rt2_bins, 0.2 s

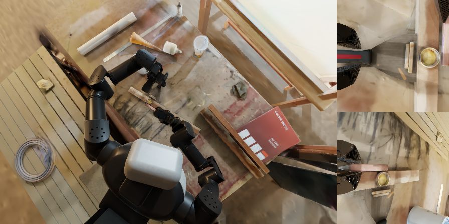R 221 212 49, -1 73 -68, 100 1 0, 15. L 395 289 29, -8 0 -100, -1 100 0, 30. Camera 251 -31 1166, 1 15 -99, 54 -84 -12

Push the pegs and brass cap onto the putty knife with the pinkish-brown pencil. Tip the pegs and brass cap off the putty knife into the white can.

0 135 128 127 128 128 128 255 128 128 128 128 128 128 255
